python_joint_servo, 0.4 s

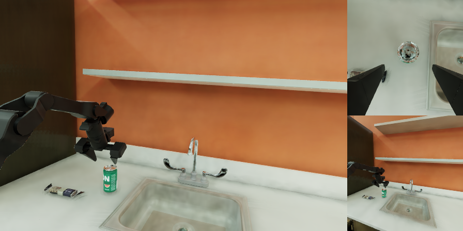R joints 6 126 112 -49 0 0, 532 53 153, 44 5 -89, 10 -100 0, 84. Camera -93 -401 471, 95 28 -16, 29 -96 6
arm.servo_j([0.097, 2.197, 1.950, -0.858, -0.006, 0.001])
arm.gripper.move(0.084)

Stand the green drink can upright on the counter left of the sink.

finish()
